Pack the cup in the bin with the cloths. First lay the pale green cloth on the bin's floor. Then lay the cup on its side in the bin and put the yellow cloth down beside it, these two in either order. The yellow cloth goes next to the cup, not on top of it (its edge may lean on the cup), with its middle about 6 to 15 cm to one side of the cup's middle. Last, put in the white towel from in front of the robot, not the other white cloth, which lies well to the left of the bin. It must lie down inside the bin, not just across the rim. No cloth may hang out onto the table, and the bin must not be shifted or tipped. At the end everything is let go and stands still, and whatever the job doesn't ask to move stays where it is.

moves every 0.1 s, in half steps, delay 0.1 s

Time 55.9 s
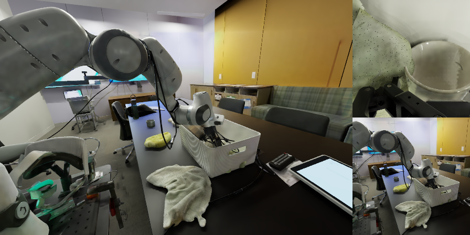C517 R552605421526595514467495594089e461487343

R504486518
R503492513
R501498507
hold
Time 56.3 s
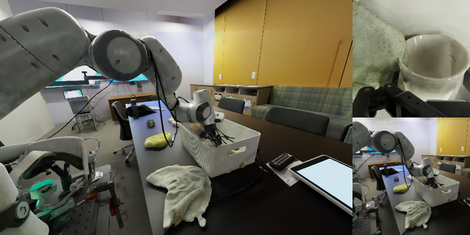C517 R553603423526595515467494594089e460486343

R496480500
R493458496
R487428495
R480406492
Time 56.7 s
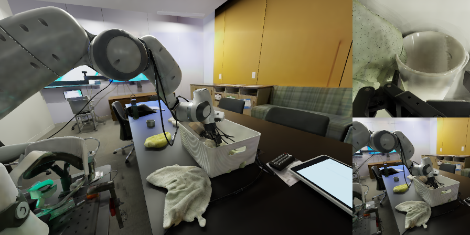C517 R553600424527595515468494594089e460485343

R464384491496500507500
R451372491493500510500
R437362495491500513500
R429356497488498514500
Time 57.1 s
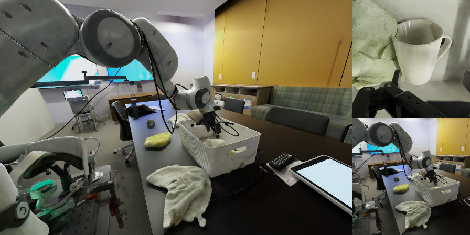C517 R551585426525596514468494595089e457477341

R423358501487498516500
R424360504486498515500
R435380505488498514500
R449402508490498511500
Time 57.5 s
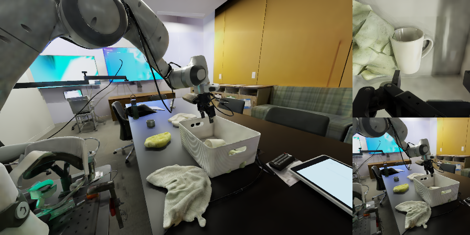C517 R542563428518598508469498595089e451467340

R470442502495498506500
R485476499
R493498496
R496506495
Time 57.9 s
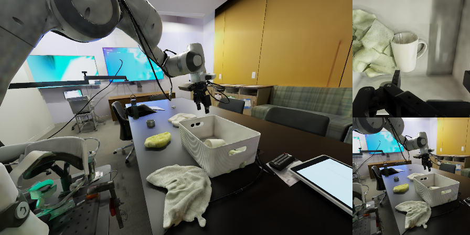C517 R537552429515599505469500595089e448463339

R497504496
R497504496
R497504496
R500504496
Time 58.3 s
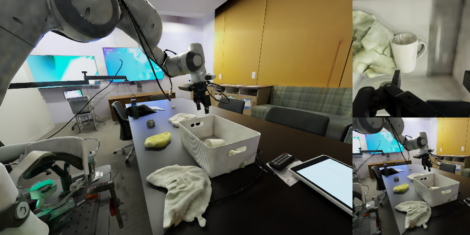C517 R536552429514599505469500595089e448463339

R500504496
R502502496
hold
hold
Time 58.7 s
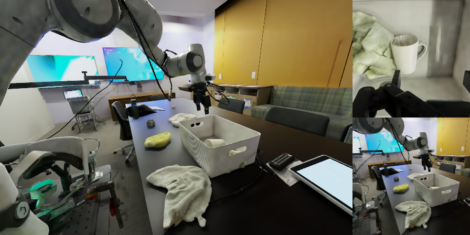C517 R536553429514599504468500595089e448463339

hold
hold
hold
R475498510501496503500
R450498519501492503500
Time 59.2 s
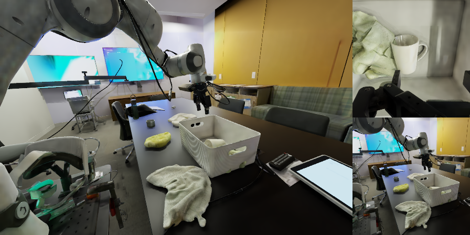C517 R536553429514599504468500595089e447463339

R425498529500488504500
R407494533502486505500
R399492534502486505500
R424490522503490504500
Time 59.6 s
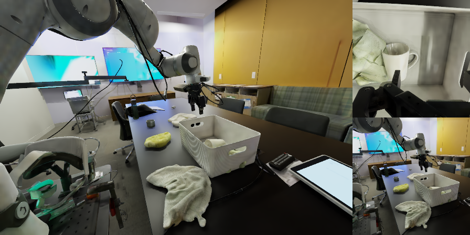C517 R527554433511599505463499593089e445461340

R426490518503490504500
R423492519503488504500
R411494524503486504500
R429494520503490504500
